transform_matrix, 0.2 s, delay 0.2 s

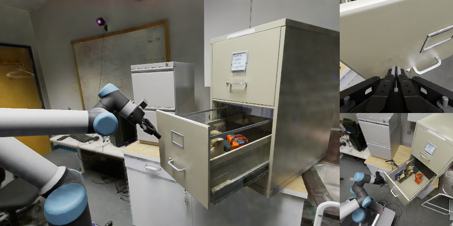R 366 -108 329, 42 -53 -74, -78 -62 0, 1. Camera -202 -540 591, 82 52 -22, 52 -85 -5
matrix: 0.459 -0.781 0.424 0.366 -0.575 -0.625 -0.529 -0.108 0.678 -0.001 -0.735 0.329; gripper: 0.001

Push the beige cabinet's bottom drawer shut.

matrix: 0.457 -0.782 0.424 0.377 -0.575 -0.623 -0.530 -0.114 0.679 -0.002 -0.734 0.331; gripper: 0.000
